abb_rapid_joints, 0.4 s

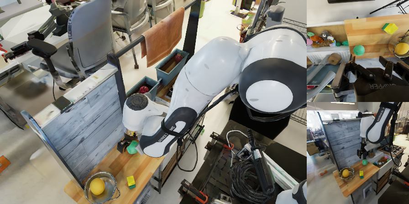R joints 9 45 1 -110 -18 166 27, 643 130 128, 20 -1 -98, 1 100 -1, 85. Camera 272 441 933, 41 -53 -74, -79 -61 0
MoveAbsJ [8.8,44.6,1.4,-109.7,-17.8,165.5,27.1], vmax, fine, tool0;
g_MoveTo 85.2;

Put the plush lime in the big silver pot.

MoveAbsJ [4.0,45.6,4.4,-108.2,-17.2,163.4,21.9], vmax, fine, tool0;
